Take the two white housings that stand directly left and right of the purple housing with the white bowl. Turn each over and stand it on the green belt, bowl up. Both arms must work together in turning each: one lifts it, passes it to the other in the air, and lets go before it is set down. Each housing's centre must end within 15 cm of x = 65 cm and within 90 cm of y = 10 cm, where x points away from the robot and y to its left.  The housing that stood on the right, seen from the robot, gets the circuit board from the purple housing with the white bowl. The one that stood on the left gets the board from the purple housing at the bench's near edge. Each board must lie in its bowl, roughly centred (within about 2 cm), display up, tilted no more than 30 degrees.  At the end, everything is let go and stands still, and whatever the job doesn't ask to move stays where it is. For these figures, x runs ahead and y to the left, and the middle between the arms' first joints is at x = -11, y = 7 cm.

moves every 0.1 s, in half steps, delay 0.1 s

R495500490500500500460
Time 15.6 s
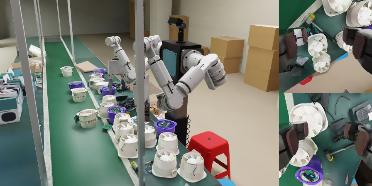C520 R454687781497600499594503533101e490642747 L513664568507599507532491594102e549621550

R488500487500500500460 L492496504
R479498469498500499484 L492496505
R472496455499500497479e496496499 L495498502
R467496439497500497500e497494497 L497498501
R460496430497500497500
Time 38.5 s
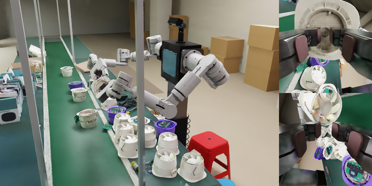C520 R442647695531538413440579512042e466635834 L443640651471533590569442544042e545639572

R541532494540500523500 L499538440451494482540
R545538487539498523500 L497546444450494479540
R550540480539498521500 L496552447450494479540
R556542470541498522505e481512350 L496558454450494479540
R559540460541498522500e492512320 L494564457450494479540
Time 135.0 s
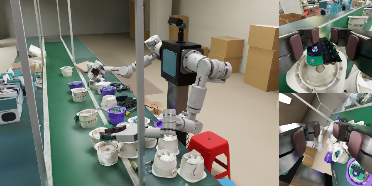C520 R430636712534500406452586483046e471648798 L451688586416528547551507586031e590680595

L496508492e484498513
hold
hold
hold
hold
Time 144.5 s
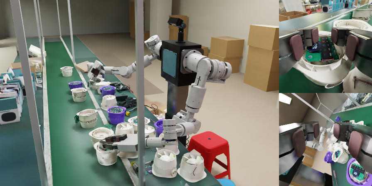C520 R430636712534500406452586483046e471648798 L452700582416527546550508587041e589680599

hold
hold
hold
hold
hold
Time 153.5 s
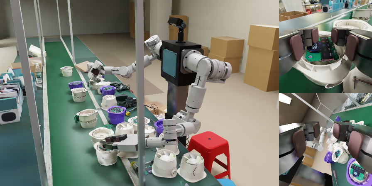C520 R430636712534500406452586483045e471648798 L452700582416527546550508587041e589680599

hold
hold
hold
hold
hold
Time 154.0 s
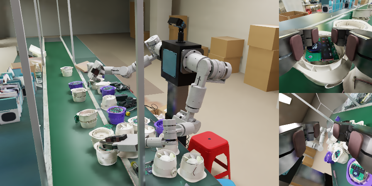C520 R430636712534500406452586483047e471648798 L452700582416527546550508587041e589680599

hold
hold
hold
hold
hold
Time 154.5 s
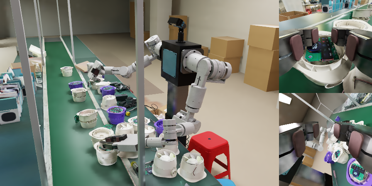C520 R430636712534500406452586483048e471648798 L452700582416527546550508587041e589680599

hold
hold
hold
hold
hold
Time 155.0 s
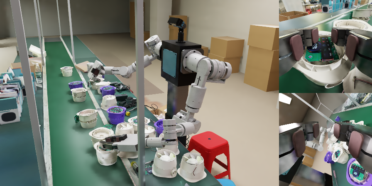C520 R430636712534500406452586483045e471648798 L452700582416527546550508587041e589680599

hold
hold
hold
hold
hold
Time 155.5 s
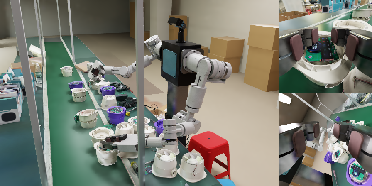C520 R430636712534500406452586483045e471648798 L452700582416527546550508587041e589680599

hold
hold
hold
hold
hold
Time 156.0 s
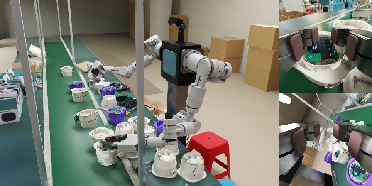C520 R430636712534500406452586483046e471648798 L452700582416527546550508587041e589680599

hold
hold
hold
R498500499500500500505
hold
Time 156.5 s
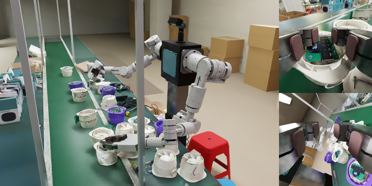C520 R430636712534500406452586483048e471648798 L452700582416527546550508587041e589680599

hold
hold
hold
hold
hold
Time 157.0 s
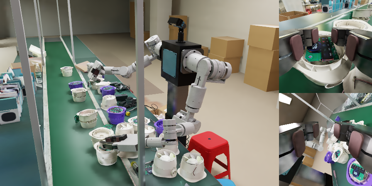C520 R430636712535500406453586483048e471648798 L452700582416527546550508587041e589680599

hold
hold
hold
hold
hold
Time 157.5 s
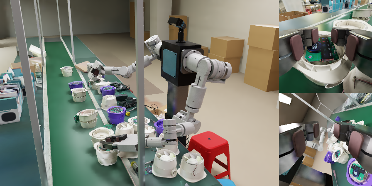C520 R430636712535500406453586483044e471648798 L452700582416527546550508587041e589680599

hold
hold
hold
hold
hold
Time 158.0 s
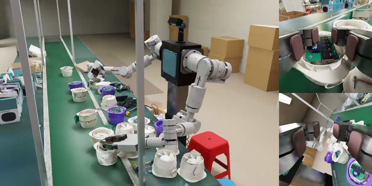C520 R430636712535500406453586483045e471648798 L452700582416527546550508587041e589680599

L499490502
L499478502
L486462514
L475452527
L454458555
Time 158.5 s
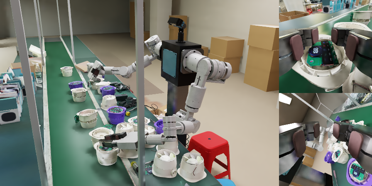C520 R430636712535500406453586483047e471648798 L451695584415528545549507587041e587680601

L437472573
L430482591502500501512
L430488598504500501512
L437490607504500501517e503502544
L443494609502500501513e515506535
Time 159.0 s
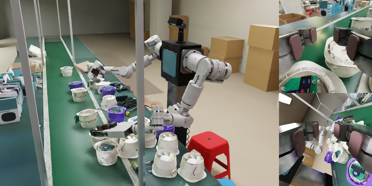C520 R430636712535500406453586483048e471648798 L432689608415526545548506587062e580678616

L457502616500502500517
L461496618503502499513
L471494619504500500505e517500551
L477494621e538512529
L494502626
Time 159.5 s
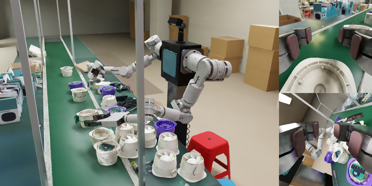C520 R430636712535500406453586483046e471648798 L422688638415526546548505587080e584679629

L501502624
L511500621e551514512
L521502623502502501500e553514511
L534504621
L542504618
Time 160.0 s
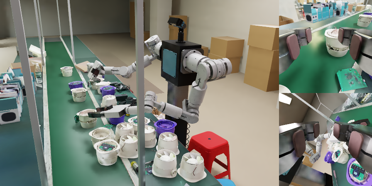C520 R430636712535500406453586483044e471648798 L426690668415527545548505587080e597681636

L552500613503500499500e566504524
L560498609e571504522
L570498605502502501500
L576494601503502503500
R500500500500500500505 L570494581e579490527
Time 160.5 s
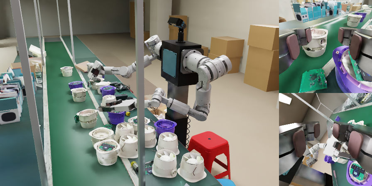C520 R430636712535500406453586483046e471648798 L440688694415525546548504587080e613681644

L568498570504500500500e570490517
L552506551
L540518536499500497500
L520514516
L508510507e498516465
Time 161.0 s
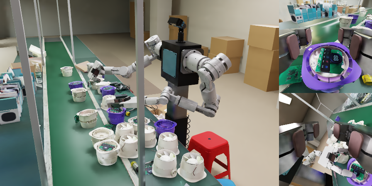C520 R430636712535500406453586483049e471648798 L453689708415525546548502588080e627678649

Le491520460
hold
hold
hold
hold
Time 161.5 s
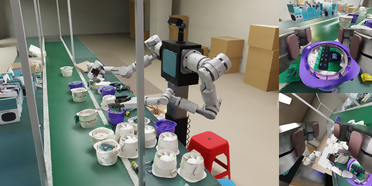C520 R430636712535500406453586483047e471648798 L453689708414524546548502588080e627679646

hold
hold
hold
hold
hold
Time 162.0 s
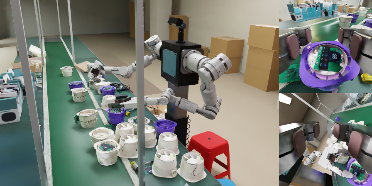C520 R430636712535500406453586483044e471648798 L453689708414524546548502588080e627679646

hold
hold
hold
hold
hold
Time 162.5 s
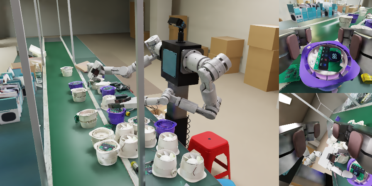C520 R430636712535500406453586483048e471648798 L453689708414524546548502588080e627679646

hold
hold
hold
hold
hold
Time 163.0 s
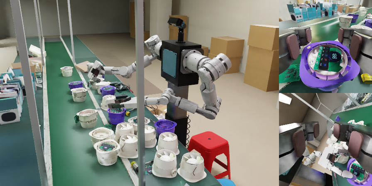C520 R430636712535500406453586483049e471648798 L453689708414524546548502588080e627679646

hold
hold
hold
hold
hold
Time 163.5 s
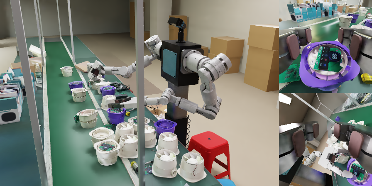C520 R430636712535500406453586483048e471648798 L453689708414524546548502588080e627679646

hold
hold
hold
hold
hold
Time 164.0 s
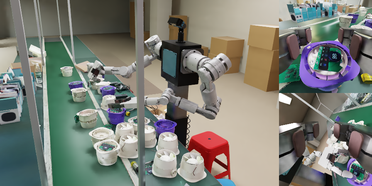C520 R430636712535500406453586483044e471648798 L453689708414524546548502588080e627679646

hold
hold
hold
hold
hold
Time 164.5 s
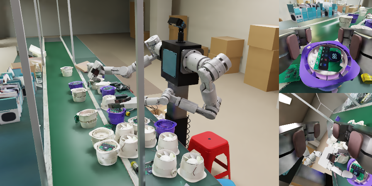C520 R430636712535500406453586483046e471648798 L453689708414524546548502588080e627679646

hold
hold
hold
hold
hold
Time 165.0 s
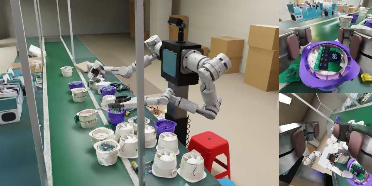C520 R430636712535500406453586483049e471648798 L453689708414524546548502588080e627679646

hold
hold
R500500500500500500505
hold
hold
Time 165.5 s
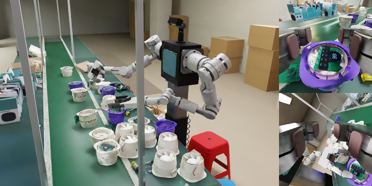C520 R430636712535500406453586483046e471648798 L453689708414524546548502588080e627679646

hold
R502500501500500500505
hold
hold
hold
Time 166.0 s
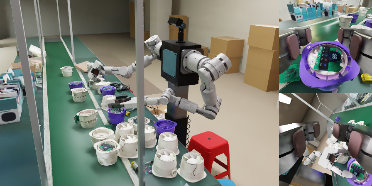C520 R430636712534500406452586483045e471648798 L453689708414524546548502588080e627679646

hold
hold
hold
hold
hold
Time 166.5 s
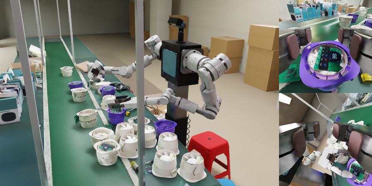C520 R430636712534500406452586483046e471648798 L453689708414524546548502588080e627679646

hold
hold
hold
hold
hold
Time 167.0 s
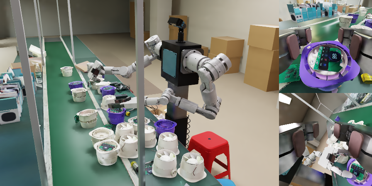C520 R430636712534500406452586483048e471648798 L453689708414524546548502588080e627679646

hold
hold
hold
hold
hold
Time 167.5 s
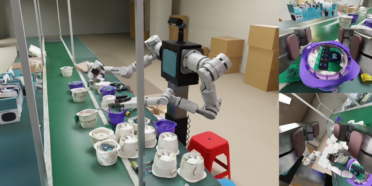C520 R430636712534500406452586483045e471648798 L453689708414524546548502588080e627679646

hold
hold
hold
hold
hold
